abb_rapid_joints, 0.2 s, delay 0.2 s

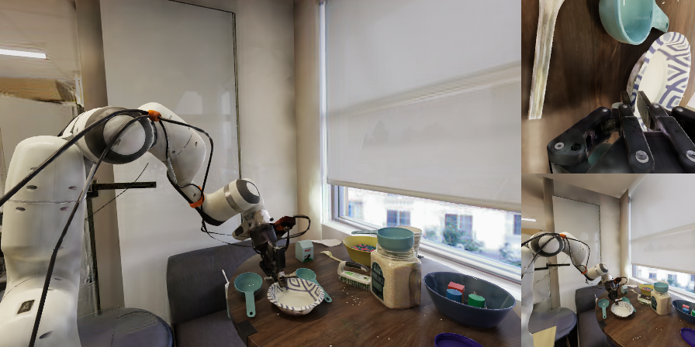R joints 7 8 15 -121 -42 109 -141, 523 52 34, 5 -63 -78, 7 -77 63, 15. Camera 172 -563 407, 43 90 -8, 90 -43 -2
MoveAbsJ [7.1,7.7,14.9,-121.3,-42.2,108.9,-141.0], vmax, fine, tool0;
g_MoveTo 15.2;

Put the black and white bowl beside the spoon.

MoveAbsJ [6.7,7.5,15.5,-121.6,-42.3,109.1,-140.8], vmax, fine, tool0;
g_MoveTo 14.5;
